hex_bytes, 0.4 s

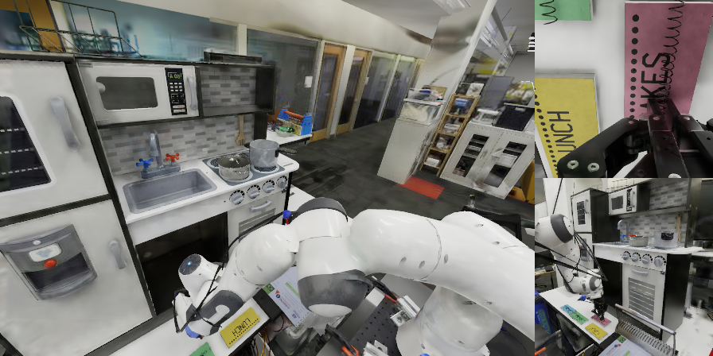R -144 881 482, 15 98 14, -66 0 75, 9. Camera 907, 3 48 88, 100 -6 0

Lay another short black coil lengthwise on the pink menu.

80180981A7FA8047FEF91
